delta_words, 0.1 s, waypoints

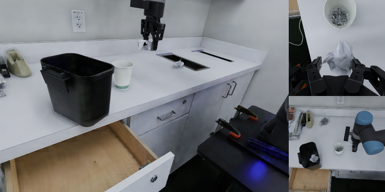R 39 146 695, 0 100 -1, -51 1 86, 59. Camera 329, 5 49 87, 99 -11 0

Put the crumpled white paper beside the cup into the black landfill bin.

R left 20 up 21 near 23 ccw 3 close 40
